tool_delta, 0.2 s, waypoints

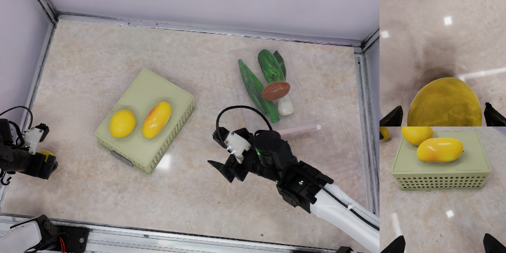R 93 756 190, -68 60 42, 53 1 85, 83. L -440 884 181, 5 98 17, 96 0 -27, 89. Camera 920, 1 95 32, 100 -1 0

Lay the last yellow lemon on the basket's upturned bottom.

R500500500500500500499 L501501502500499499494
